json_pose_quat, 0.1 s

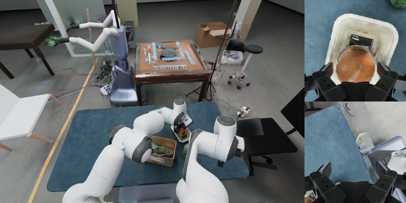R 210 -417 282, -9 -21 -97, -92 40 0, 85. L 529 -284 62, -7 -15 -99, -58 81 -8, 85. Camera -89 -46 1090, 68 -1 -73, -5 -100 -3
{"right": {"position": [0.210, -0.417, 0.282], "rotation": [0.095, 0.544, -0.831, 0.062], "gripper": 0.085}, "left": {"position": [0.529, -0.284, 0.062], "rotation": [0.055, 0.305, -0.949, 0.060], "gripper": 0.085}}

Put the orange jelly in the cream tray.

{"left": {"position": [0.529, -0.283, 0.070]}}
